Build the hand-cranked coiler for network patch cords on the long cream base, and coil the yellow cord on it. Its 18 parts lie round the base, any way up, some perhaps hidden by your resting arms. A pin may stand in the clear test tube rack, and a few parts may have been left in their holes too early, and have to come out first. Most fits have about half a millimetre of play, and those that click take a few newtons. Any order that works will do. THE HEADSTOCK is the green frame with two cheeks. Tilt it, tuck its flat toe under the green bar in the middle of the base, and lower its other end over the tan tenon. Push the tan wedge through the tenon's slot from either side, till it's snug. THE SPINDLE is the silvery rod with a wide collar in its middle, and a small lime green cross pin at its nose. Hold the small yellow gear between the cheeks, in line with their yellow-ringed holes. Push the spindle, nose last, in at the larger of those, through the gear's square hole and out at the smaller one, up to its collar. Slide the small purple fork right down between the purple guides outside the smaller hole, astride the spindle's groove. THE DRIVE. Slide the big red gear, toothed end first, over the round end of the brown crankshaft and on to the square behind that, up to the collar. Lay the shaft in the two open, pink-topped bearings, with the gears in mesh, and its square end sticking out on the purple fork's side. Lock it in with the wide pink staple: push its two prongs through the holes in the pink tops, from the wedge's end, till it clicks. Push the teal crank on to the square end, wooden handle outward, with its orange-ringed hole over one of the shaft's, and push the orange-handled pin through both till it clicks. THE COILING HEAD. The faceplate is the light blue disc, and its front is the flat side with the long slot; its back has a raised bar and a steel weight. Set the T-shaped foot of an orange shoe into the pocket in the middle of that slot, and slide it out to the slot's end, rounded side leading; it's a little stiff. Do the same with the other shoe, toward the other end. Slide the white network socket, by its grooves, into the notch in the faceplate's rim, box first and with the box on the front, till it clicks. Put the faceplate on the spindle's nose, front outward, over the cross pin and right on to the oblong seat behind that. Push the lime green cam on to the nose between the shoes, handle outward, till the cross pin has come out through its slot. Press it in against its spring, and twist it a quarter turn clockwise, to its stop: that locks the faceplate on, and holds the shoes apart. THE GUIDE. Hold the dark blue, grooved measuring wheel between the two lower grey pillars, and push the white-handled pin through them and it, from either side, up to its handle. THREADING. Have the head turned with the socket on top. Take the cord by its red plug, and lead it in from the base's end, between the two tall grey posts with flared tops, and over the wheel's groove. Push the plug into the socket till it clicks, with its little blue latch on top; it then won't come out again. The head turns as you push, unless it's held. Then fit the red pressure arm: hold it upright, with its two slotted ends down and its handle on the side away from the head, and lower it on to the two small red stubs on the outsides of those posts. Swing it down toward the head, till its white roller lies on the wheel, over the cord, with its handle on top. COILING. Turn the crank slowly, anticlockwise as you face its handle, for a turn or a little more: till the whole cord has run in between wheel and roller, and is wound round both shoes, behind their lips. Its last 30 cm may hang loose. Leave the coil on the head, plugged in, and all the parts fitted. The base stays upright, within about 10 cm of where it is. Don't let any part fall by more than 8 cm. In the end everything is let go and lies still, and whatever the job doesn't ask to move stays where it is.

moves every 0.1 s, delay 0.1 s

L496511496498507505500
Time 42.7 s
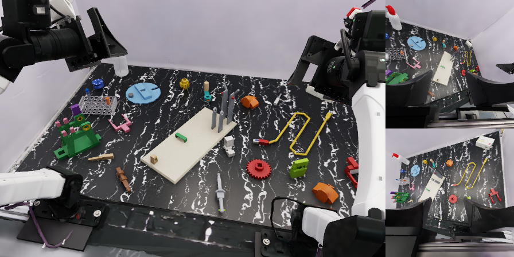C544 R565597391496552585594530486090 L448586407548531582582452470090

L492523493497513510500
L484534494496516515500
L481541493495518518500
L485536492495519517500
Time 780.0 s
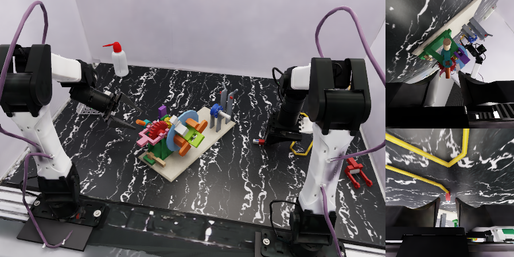C544 R561673420501600503479503402044 L455650418583555503543432560052

R496507501498499500500
R496509500
R495511501497498500500
R495509500497498500500
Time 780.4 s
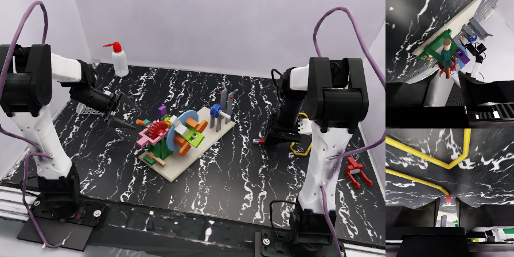C544 R561675420501600501478501402044 L455650418583555503543432560052

R495505501
R496502500
R496501499
R496500499
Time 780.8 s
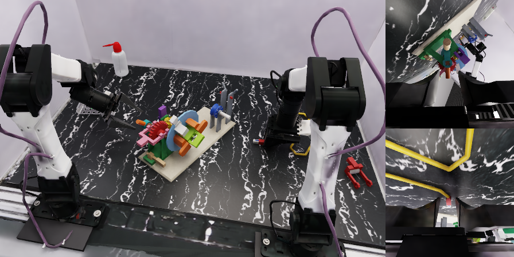C544 R561676420501600500478500402044 L455650418583555503543432560052

R496500499
R496500499
R496500499
R497501499
R499501498
R500501498
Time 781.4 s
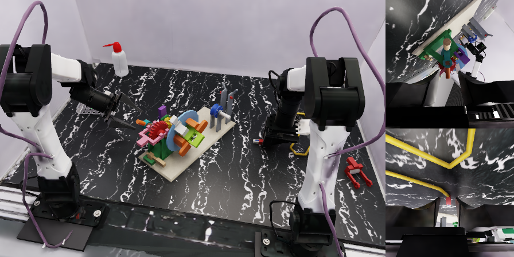C544 R560676420501600500480500402044 L455650418583555503543432560052

hold
hold
R500500499500500500460
R500500499500500500460
R500501499500500500469
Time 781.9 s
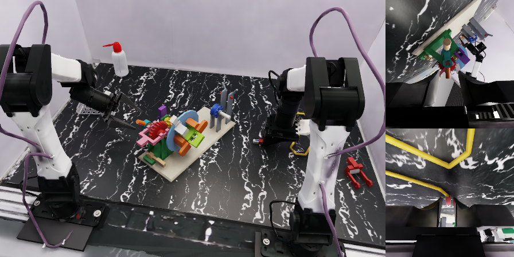C544 R560676420501600499480500402022 L455650418583555503543432560052

R500501499500500500487
R500500499500500500487
R500500499500500500487
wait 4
R501488495498500500490 L503502498499503499500
R501475490497500501490 L505503496498505499500
R499463500501496501490 L508505497497507498500
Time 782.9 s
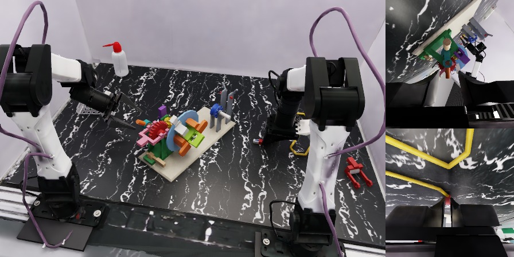C544 R560676418501600497480497402013 L455650417583555503543432560052

R496452514507491501490 L509506498497509498500
R496456518510492501490 L507503501498507498500
R494460525514487501490 L509503505501506498500
R491466528515483502490 L512504506502506498500
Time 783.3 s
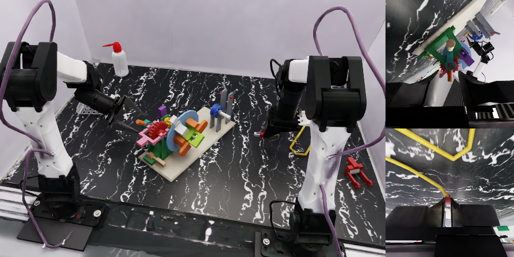C544 R560667422501600501486502401014 L457652416584554495546434560052

R488466536518478502490 L518508506502506499500
R486463543521476503490 L521511506502504499500
R484464546523474503490 L515508505502502499500
R483465546523473504490 L508505504501501499500
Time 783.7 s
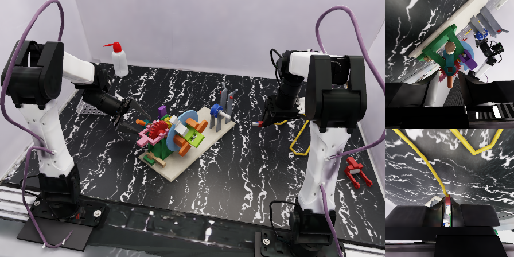C544 R557660430499599514505514401014 L463654415584554490549434557052

R481466546523473504490 L502505502
R480467547523472504490 L501505501
R478470545522472503490 L501505501498500500460
R477471544522472503490 L501505501498500500460
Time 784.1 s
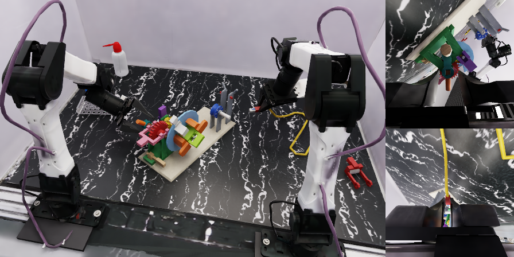C544 R554652440492595530527531409014 L463654416584554490549433556040

R475470542522472503490 L500505501498500500460
R475468542523472504490 L500504502498499500473
R474467541524472504490 L501503502499499500473
R473467541524472504490 L501503502500500500473
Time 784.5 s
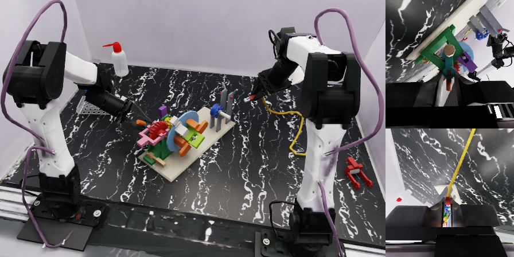C544 R549646449482590540546544423014 L463654415584553490549434557027

R472466540524472504490 L500503502
R471465540524472504490 L500503502
R470465537524474504490 L500503502
R469464534523476504490 L500502502
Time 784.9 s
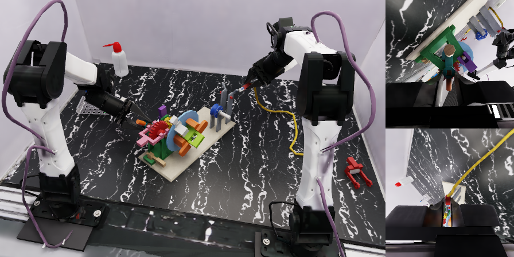C544 R544641457472583547558554440014 L463654415585552490548434558028

R467470519518482504490 L500502502
R466475507513489503490 L500502502
R466484492506494501490 L500502502
R468488483503497499490 L500502502
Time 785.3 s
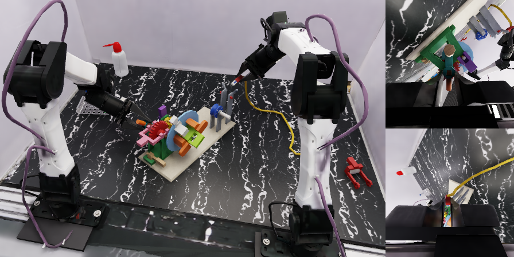C544 R534639459464579549566559453014 L463654415585552490548434558028

R471485477501499499490 L500502502
R475480474499501498490 L500502502
R475483472496502499490 L500502502
R473489470493502499490 L500502502
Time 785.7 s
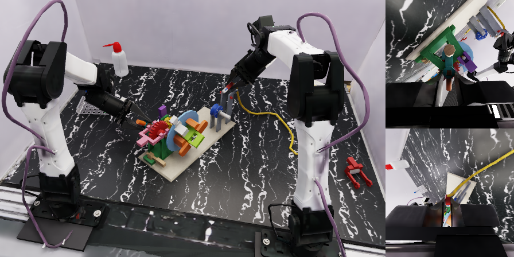C544 R526640451466583544569553452014 L463654415585552490548434558028

R483490478495502500490 L500502502
R489490481496503499490 L500502502
R492489484498504498490 L500502502
R490489483498503498490 L500502502
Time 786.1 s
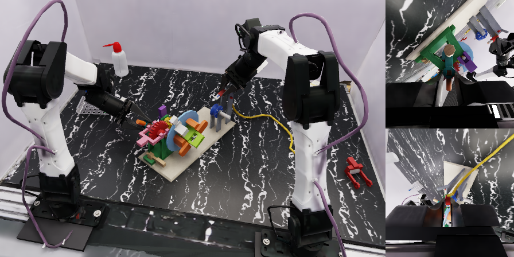C544 R522643444470588536571546446014 L463654415585552490548434558028

R490486486 L500502502
R491483490502502500490 L500502502
R492482493503502500490 L500502502
R492482494503501501490 L500502502
